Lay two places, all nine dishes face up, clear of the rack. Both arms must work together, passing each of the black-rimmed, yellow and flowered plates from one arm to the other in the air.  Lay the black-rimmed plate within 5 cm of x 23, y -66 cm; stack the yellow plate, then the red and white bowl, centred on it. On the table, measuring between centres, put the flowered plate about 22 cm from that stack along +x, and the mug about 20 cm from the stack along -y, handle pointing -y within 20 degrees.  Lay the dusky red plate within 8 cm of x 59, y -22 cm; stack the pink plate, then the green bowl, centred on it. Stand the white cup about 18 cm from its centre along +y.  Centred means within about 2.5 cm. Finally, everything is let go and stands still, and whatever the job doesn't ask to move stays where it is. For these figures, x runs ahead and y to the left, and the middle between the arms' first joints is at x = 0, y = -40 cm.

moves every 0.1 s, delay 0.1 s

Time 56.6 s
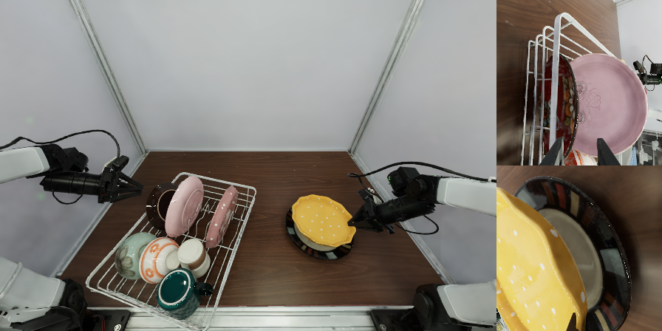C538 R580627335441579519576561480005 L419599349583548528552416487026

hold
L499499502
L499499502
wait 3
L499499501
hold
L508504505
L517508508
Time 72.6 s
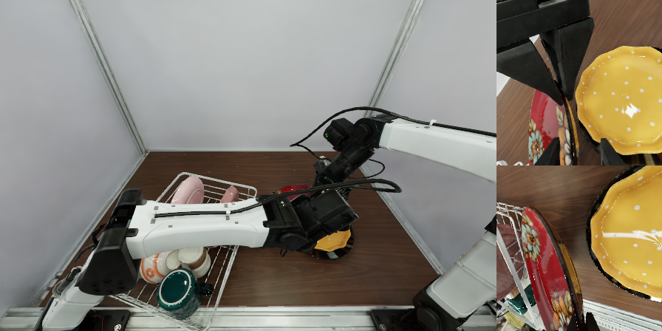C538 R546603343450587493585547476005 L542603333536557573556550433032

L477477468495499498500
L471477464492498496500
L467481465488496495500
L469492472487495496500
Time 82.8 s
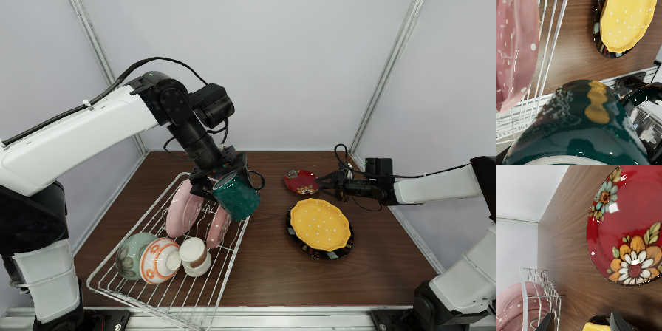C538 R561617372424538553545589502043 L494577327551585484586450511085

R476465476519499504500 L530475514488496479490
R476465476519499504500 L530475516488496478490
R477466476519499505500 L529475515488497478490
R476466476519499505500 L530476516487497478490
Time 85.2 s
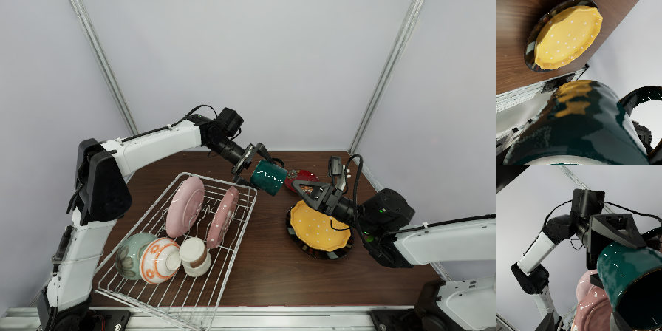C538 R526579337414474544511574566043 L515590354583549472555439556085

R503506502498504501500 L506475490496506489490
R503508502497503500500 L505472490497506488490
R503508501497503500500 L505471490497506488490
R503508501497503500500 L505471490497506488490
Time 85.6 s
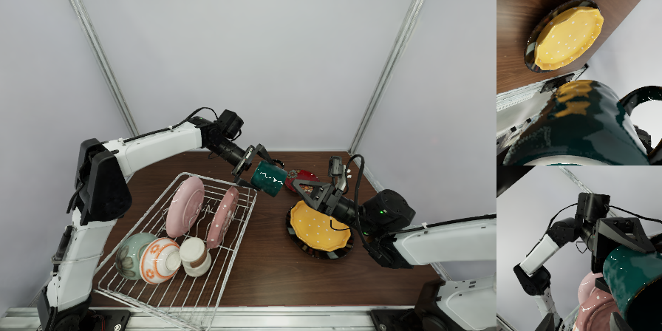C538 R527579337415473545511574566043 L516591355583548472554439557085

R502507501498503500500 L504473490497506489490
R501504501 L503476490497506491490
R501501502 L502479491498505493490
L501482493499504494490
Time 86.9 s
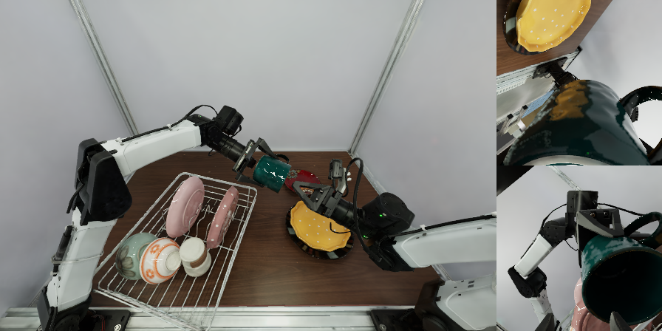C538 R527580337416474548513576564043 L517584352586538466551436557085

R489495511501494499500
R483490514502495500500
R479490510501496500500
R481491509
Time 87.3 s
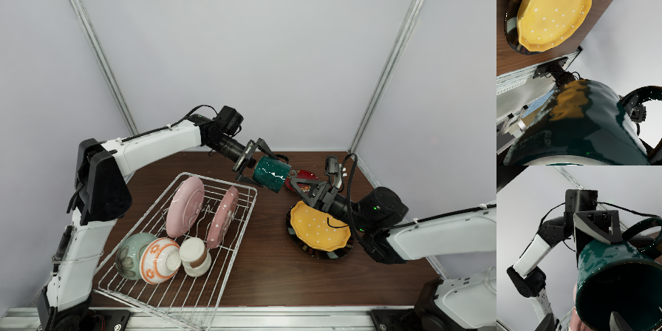C538 R525580340414475545512575565043 L517584352586538466552436557085

R483492506
R483495506
R485498506
R486498506
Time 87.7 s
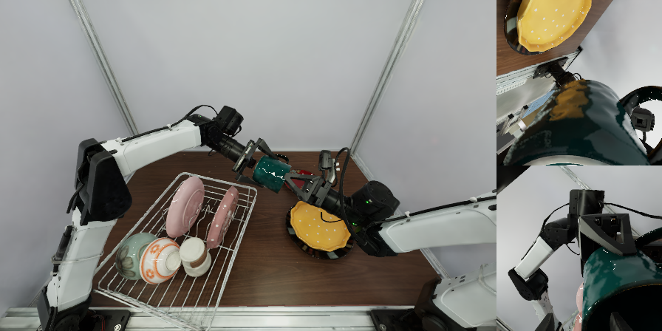C538 R521578342413474543510575566043 L517584352586538466552436556085

R487498507
R487496508
R488497508
R490498506500501499470
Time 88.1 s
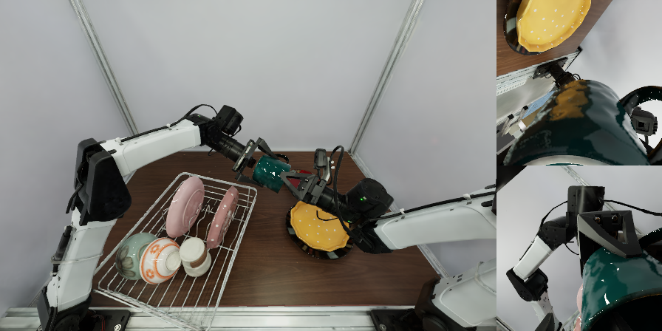C538 R519578343413474542509575566043 L517584352586539466551435556085

R493498505500501499470
R494499504500501499480
R495498504
R495498504
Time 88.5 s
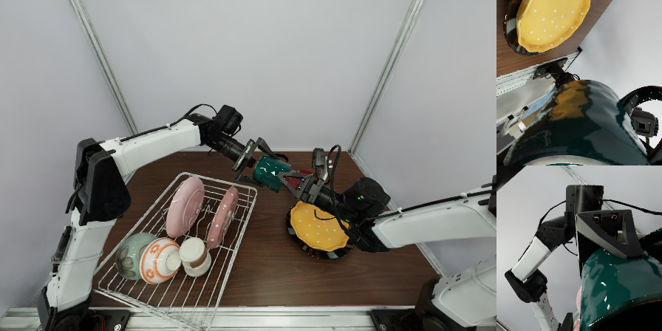C538 R518578343413474542509575565014 L517584352586539466551435556085

R495498503
R496498503501501499486
R498500502501501499486
R499499500501500499494 L500502501
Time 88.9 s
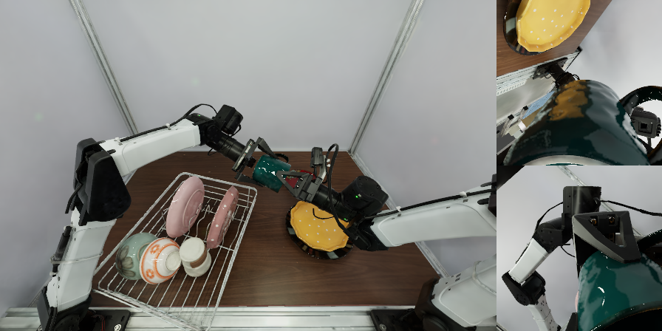C538 R517577344413475543510576564006 L517583352586539466551434555085

R499499500502500499495 L500503500
R499499500502500499495 L500503500
L500503500
L500503500
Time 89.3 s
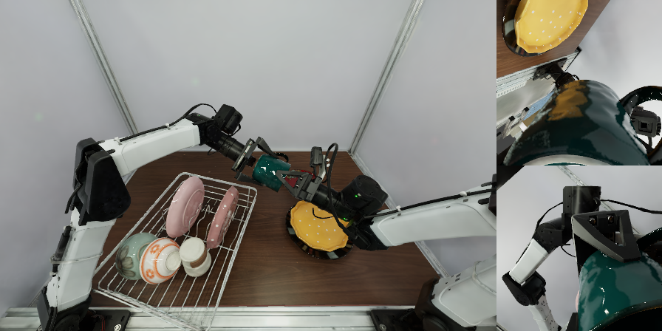C538 R517577344413475543510576564006 L517583352586539467551434555085

L500503500
L500503500498499502490
L500503500498499502490
L500503500498499502490
L500503501498499501490
L500502501
L500503501498499501490
L500502500
L500502500
L500502500
L500503500
L500502500
L500502500
L499501500497499502490
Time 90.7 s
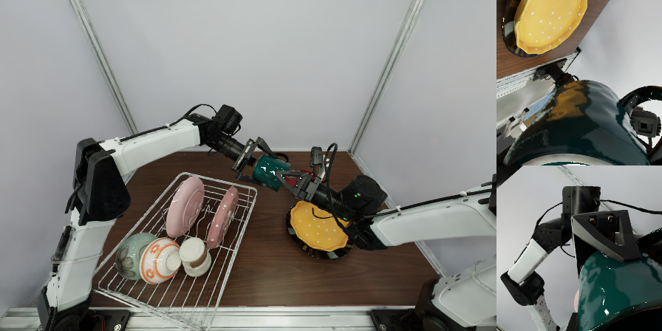C538 R517578344413475544511576565006 L517584353586538467551433554085

R500498499 L499501500497499502490
L499501500498499502514
L500501499498499502508
L500501499498499501508
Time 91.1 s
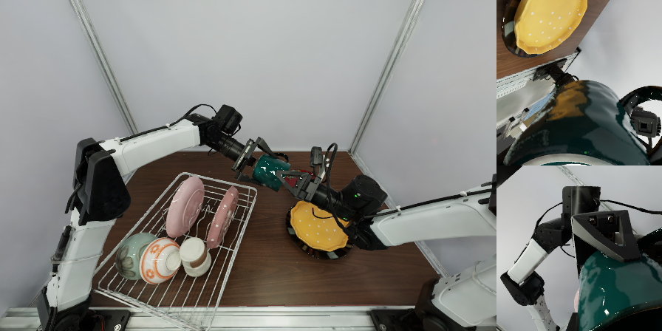C538 R517578345413476544512575565006 L517584353586539467551435557089

R501494499499499503495 L500500501503501499500
R503487497498499506495 L501499501508503497500
R503486497498498507495 L501499501509503496500
R503486497498499507495 L493496505509503496500
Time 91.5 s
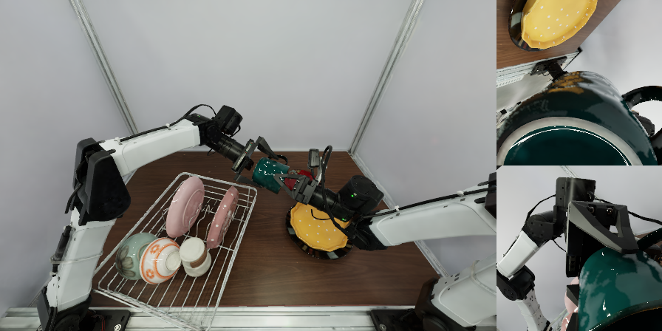C538 R516581345412480544516573566006 L516584352586539466551442563092

R503486497499499507495 L486492508509503497500
R503487497500499506495 L475487509510502497500
R502489498501499504495 L466482510511502497500
R502492498 L461483503517502498500
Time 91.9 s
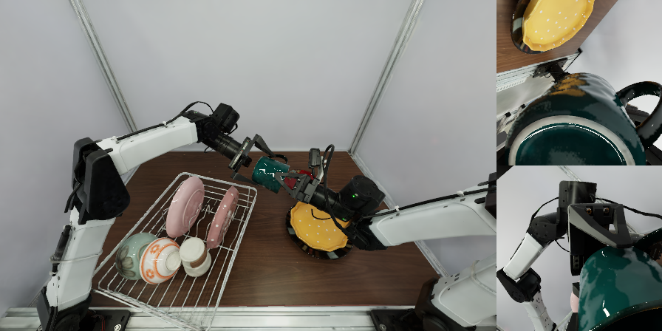C538 R516579345413477543512575565006 L513583354586540468551438559092

R501495499 L459481495522502499500
R503498507495502496495 L468486488522503500460
R504499514489504492495 L476492488521503501460
R507502519483506488495 L484501492518503501460
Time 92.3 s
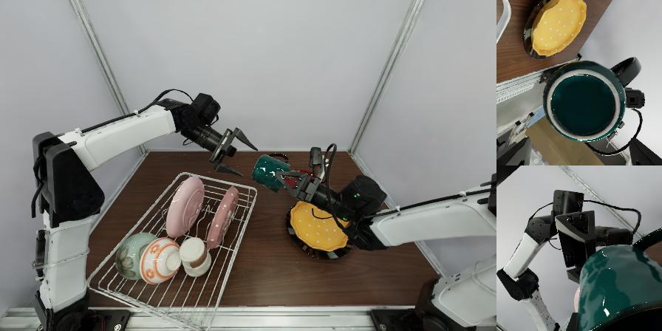C538 R516577344413477543511576564006 L501575354587543475550429550066

R509507523478507485495 L487512495515502502478
R516518524474509481495 L488514497515501503483
R521530524470511479495 L489509497516501501495
R527538520468512477495 L489504497518502500500
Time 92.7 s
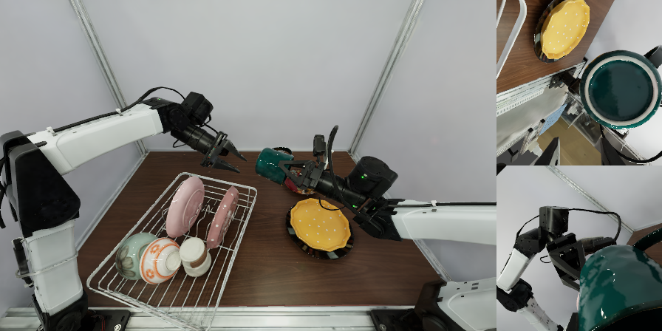C538 R519571347413488548519582554006 L496576350585548479553426542032

R531541515468513477495 L489502497519502500500
R537542511468513478495 L490504498519502500500
R541541508469514478495 L490506498518502501500
R544540505469514479495 L491508498517502501500
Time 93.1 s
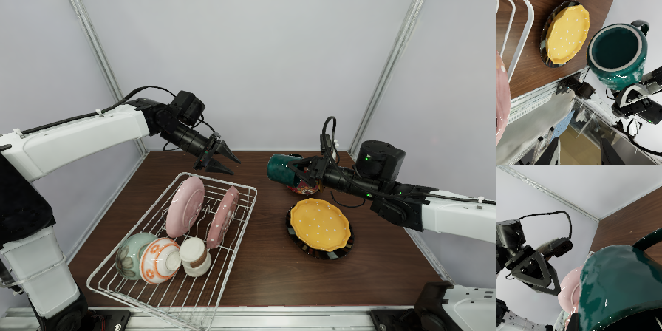C538 R527576350418514556537588531006 L492575347584551485553422533032

R546540502470515479495 L491508498517502501500
R548541499470515480495 L491509498518502501500
R550542497471515480495 L491509498518502502500
R552542496471516481495 L492509498518502502500
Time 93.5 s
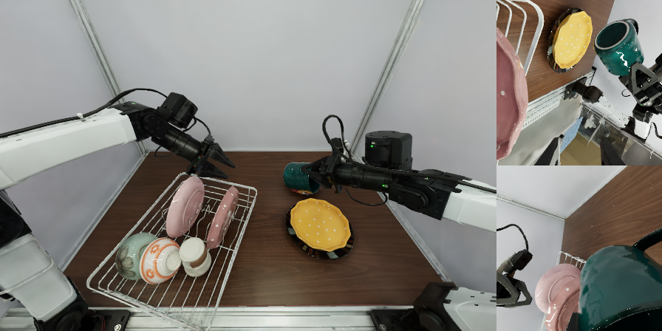C538 R538582352430538560552585506006 L488576344583554490555420525032

R553541495471516481495 L493510498518503502500
R553540494471516482495 L493512497518503502500
R554541493471516482495 L494512496517504502500
R553544493470516482495 L495512496518504502500
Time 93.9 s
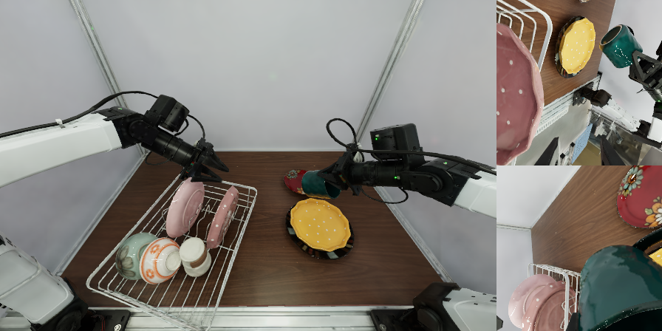C538 R552588353446558561562577482006 L484578342582557497557419516032

R553549492468516482495 L495511496518504502500
R553551491467516482495 L495513496518504502500
R555550489467516482495 L495513496517504502500
R542540487473512486495 L499511499514503502500
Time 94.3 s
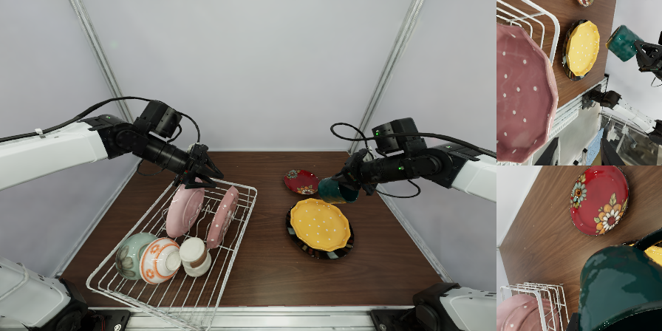C538 R565595355463574555565564458006 L481580338581559502558419506032

R542538485472511487495 L499511499514503502500
R543538483471511487495 L499511499515503502500
R536534484474509489495 L499512500513503502500
R541538481472510488495 L498511500514504502500
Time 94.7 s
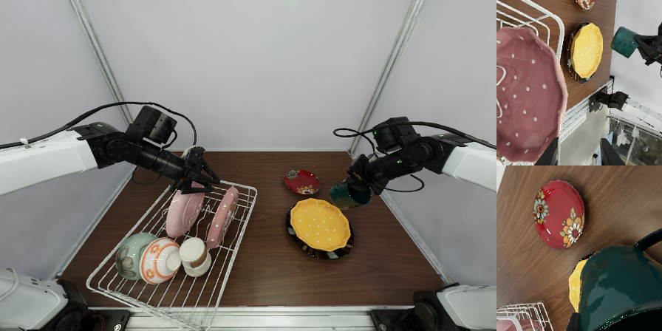C538 R576601357476585547563551442006 L479582336580560507560420499032

R543539477470510488495 L498510500514504502500
R537534477472508490495 L499512500512504502500
R540534476471509490495 L499512499512503503500
R537533471471508491495 L500510500513503502500
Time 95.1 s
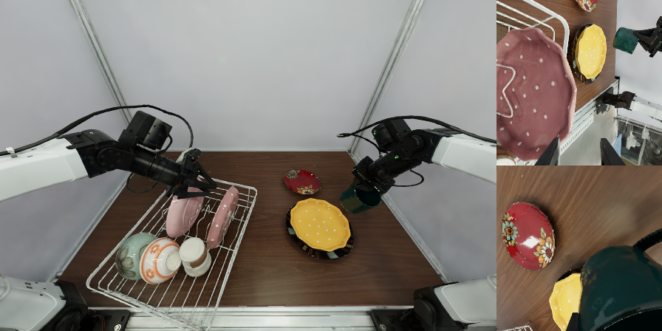C538 R586607358487592537559537428006 L477583334579560510561421493032

R536531470470508492495 L499511500513503502500
R530528470473505493495 L500510501511503502500
R526526467474504494495 L502507504509503501500
R522523466475503495495 L505506505507503501500
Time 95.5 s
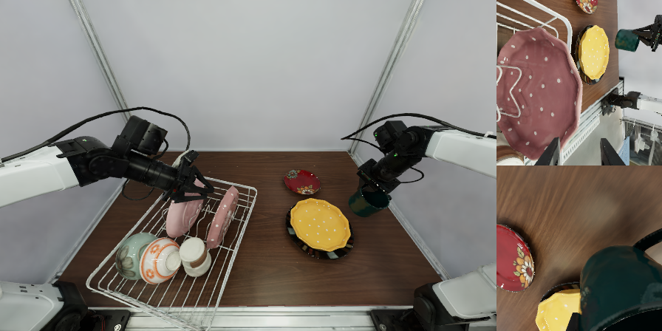C538 R593611358492595529554529421006 L476585333578561513562422488032

R522522465475503495495 L505507505506503501500
R521522466475503495495 L505508504505503501500
R519522465475503495495 L505508504505503501500
R517521465475502496495 L504507504504503501500
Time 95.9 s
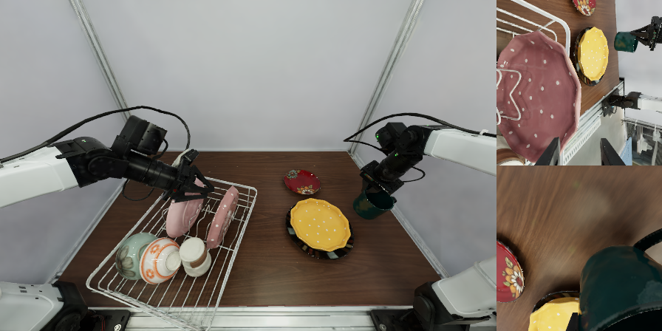C538 R597613358495597524552523418006 L476585333579560514562423485032

R517520465476502496495 L503506504503502501500
R517519464476503497495 L502505503
R515518464477502497495 L501505502
R512516464477501497495 L500503500
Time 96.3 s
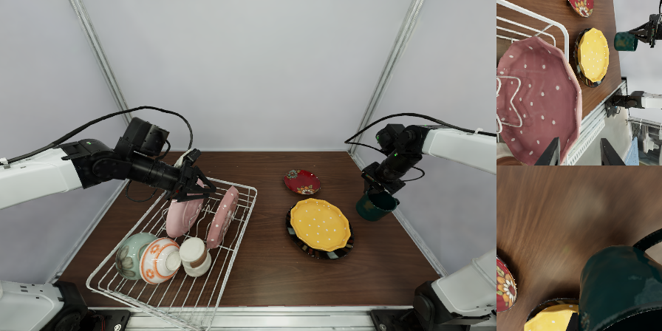C538 R600614358497598520550519416006 L477586334579560515562424481032

R509515464478500497495
R507514464479500498495
R507514464479500498495
R507514464479500498495
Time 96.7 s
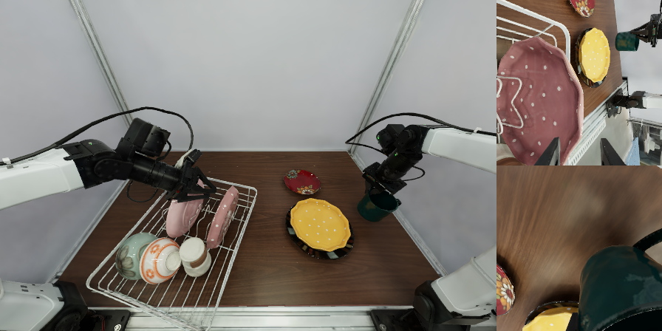C538 R601615358498598519549517415006 L477586334578560515562424481032

R506513465480500498495
R505509468483500499495
R502504471486500500495
R500501475489500500495
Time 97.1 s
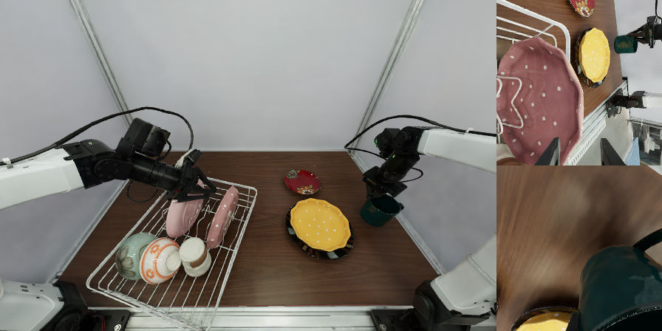C538 R603618355500600510550509414006 L477586334578560515562424481032

R499501479491500500495
R498501484493500500495
R498500488495500501495
R498500492497500501495
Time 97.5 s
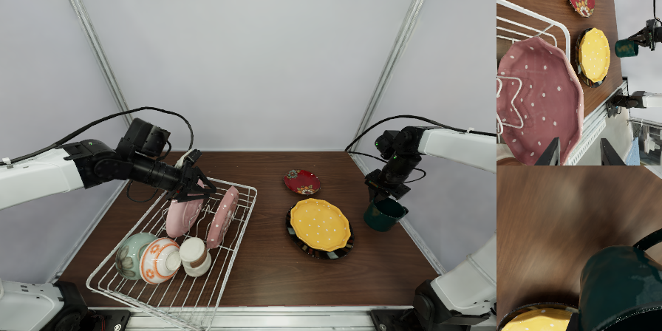C538 R603618350500600504550503413006 L477586334578560515562424481032

R498500496
R499500498
hold
hold
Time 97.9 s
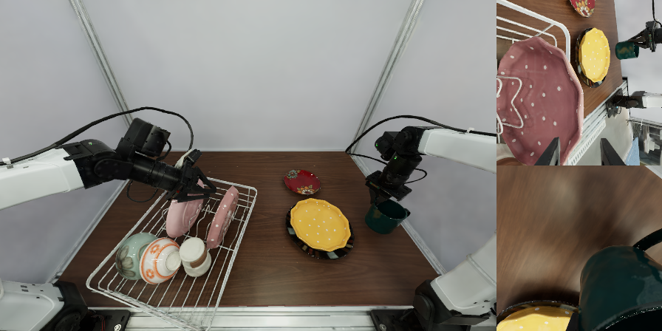C538 R603618349500600502550502413006 L477586334578560515562424481032

hold
R499510500 L504504500
R499520500 L509507501
R499526500 L513510503
R499528500 L515510506
R499524503 L515508509
R499522505 L514506509503498499500
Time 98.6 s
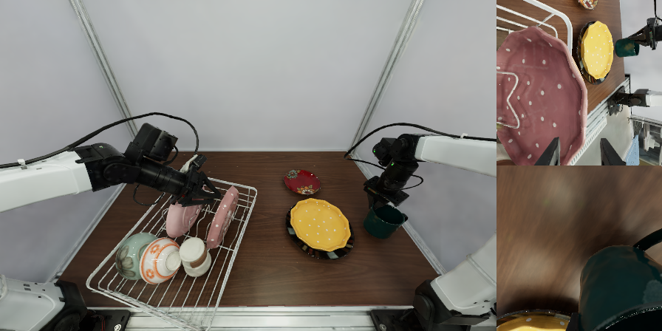C538 R603623348500600501550501413006 L480590333578562512563424483032

R499518504501500500514 L514504509503498499500
R499514503500500500508 L513504509503498498500
R499511502499500500527 L512503509503498498500
R499511500499500500518 L511503509503498498500
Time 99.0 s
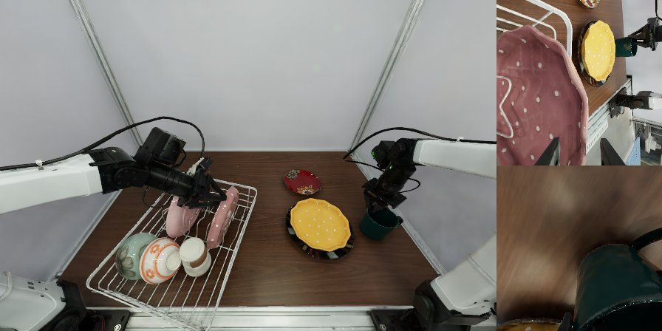C538 R603626349500600503550502413020 L484593333577562512563425483032

R499502500499500500514 L510501509503499498500
R499492500 L509501509503499498500
R499480499 L509501508503499498500
R499471501 L508501507503499498500
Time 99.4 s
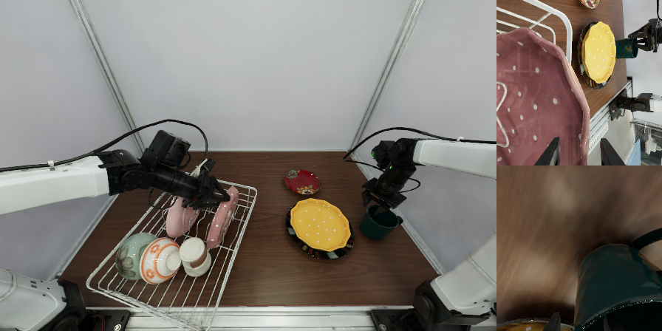C538 R603625349500600503550502413033 L485594334577562513563425483032

R500471500 L508500506503499499500
R500481497 L505499506503499499479
R499490494 L504498507502499499479
R499494495 L503496507503499498486
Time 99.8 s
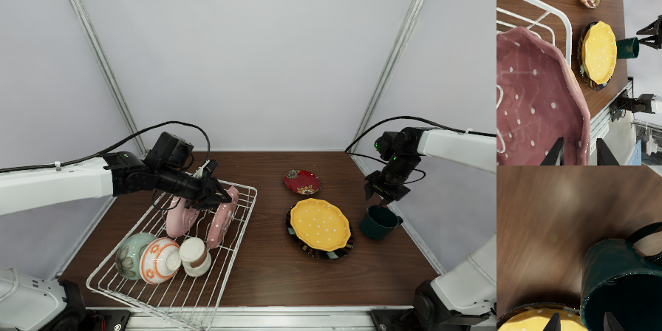C538 R603619350500600502550502413033 L487596334577562513564425483012

R499495498 L503496507503499498500
R500494500 L503495507503499498500
R500494501 L502496506502499498500
R500494501 L502498505502499499488
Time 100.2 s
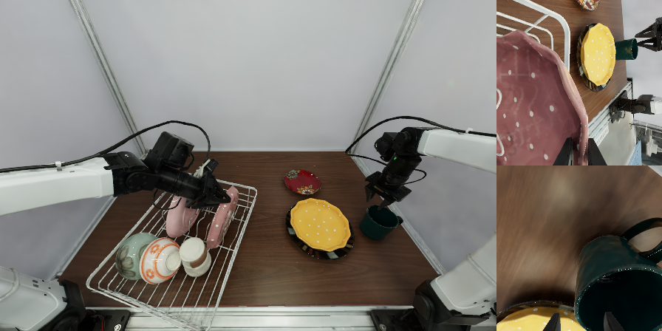C538 R603619349500600501550501413033 L487595335578562513563424482011

R500495501 L501498504501499499488
R500497500 L502497503501500499492
L502497503501500499493
L502497503501500499493
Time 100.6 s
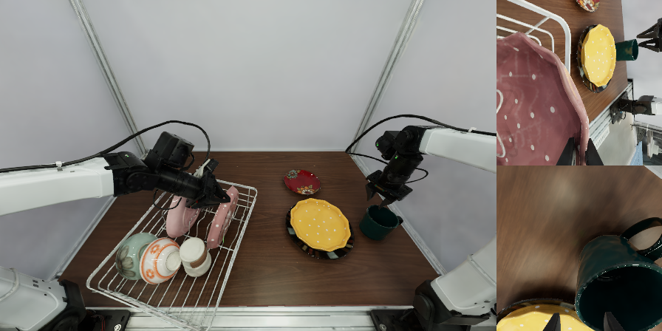C538 R603617349500600502550502413033 L487595335577562514563425482008

L497492504499499495493
L494488504498499492493
L492485504498499490493
L494486501499500491493
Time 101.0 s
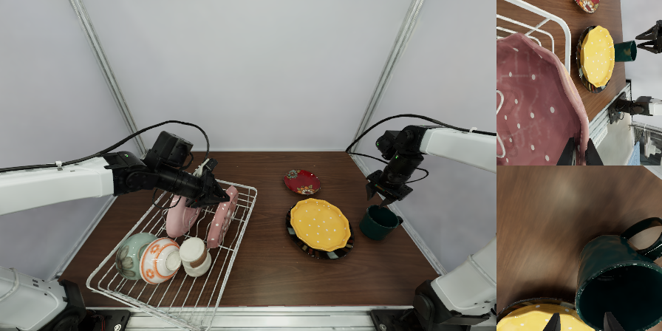C538 R603617349500600502550502413033 L486595336579560514562423484008

L493485499500501492493
L493484499500501492493
L491483499500501491493
L491482498500501490493
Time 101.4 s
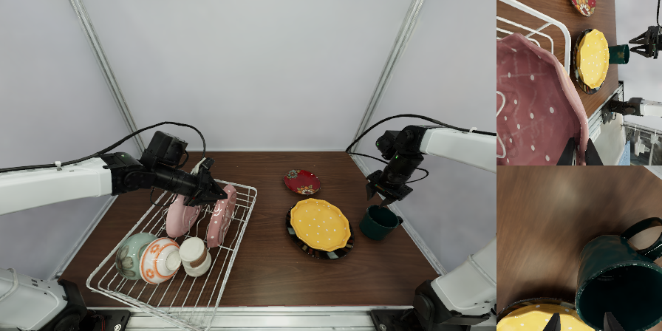C538 R603617349500600502550502413033 L485594337581557513558420487007

L491480497501501490493
L492480497501501490493
L495481496502501492493
L497481495502502493493
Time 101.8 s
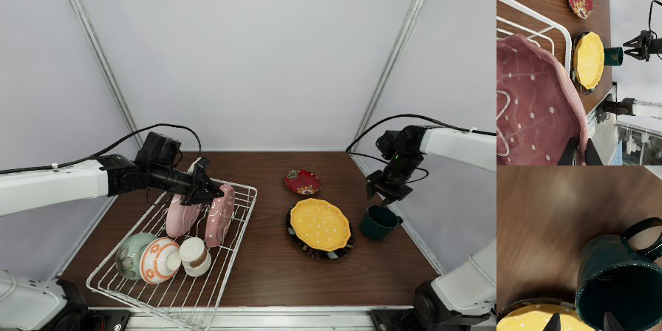C538 R603617349500600502550502413033 L482593338584552513554416490007

L499481494503502494493
L499481494503502494493
L499481494503502494493
L499482494503502494494
L500482495503502495494
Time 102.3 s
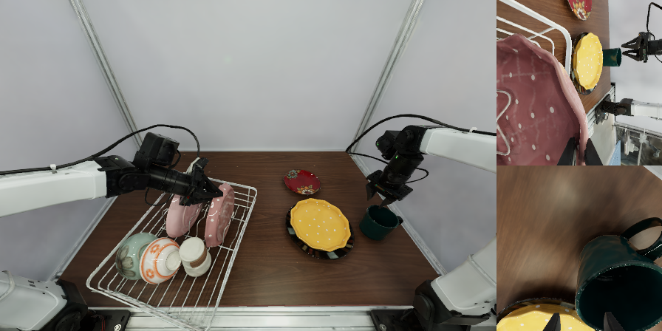C538 R603617349500600502550502413033 L482593338584552514553416490007

L502482495503503495494
L503483496503503495494
L504486497502503496494
L504489498502503497494
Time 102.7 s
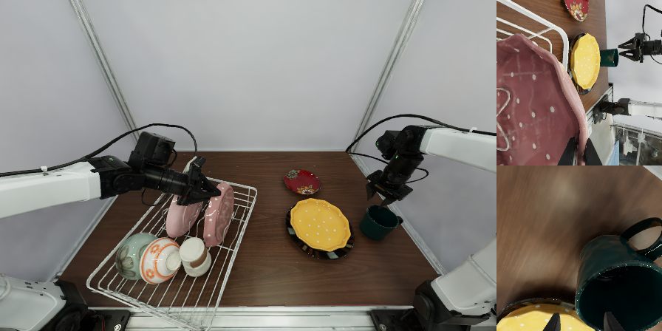C538 R603617349500600502550502413033 L481591338585550514552415489006

L504492499501502497494
L503493500502502498494
L503494500
L503494501
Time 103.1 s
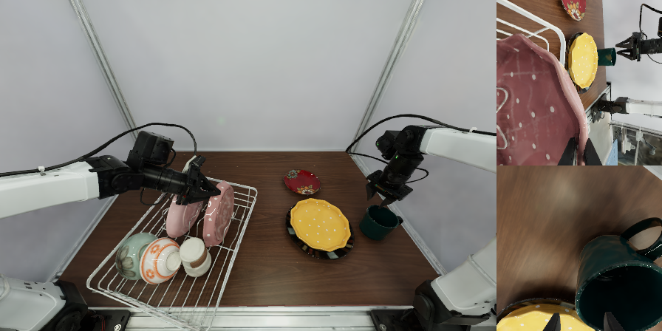C538 R603617349500600502550502413033 L481591337586549514551415489006

L503494501
L503494501
L502495502
L502497502
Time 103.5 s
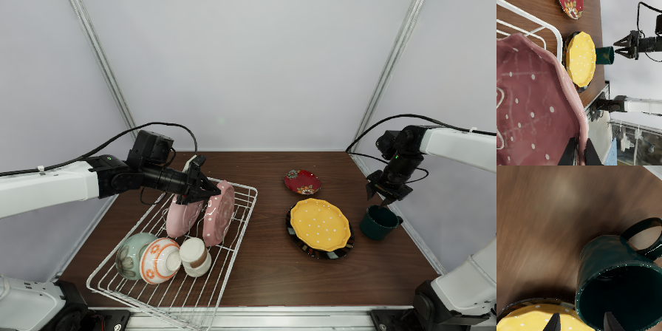C538 R603617349500600502550502413033 L481589337587548513550414488006

L501499502
L500501502
L500502501
L500502501
L500502502
L500502501
L500502501
L500502501
L500502501
L500502501
R492494501501495500510 L495497503499499497495
R484488502502491500510 L491492504497498493495
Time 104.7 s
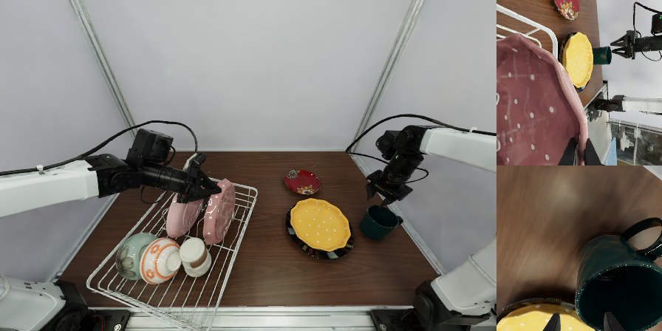C538 R603617349500600502550502413036 L481588337587547513549414487006

R478482503504486501507 L486488505496499489495
R472476504505483501500 L481486504494499486495
R472470505507481501500 L478489500493500484495
R471467505508481501500 L477493497492501483495
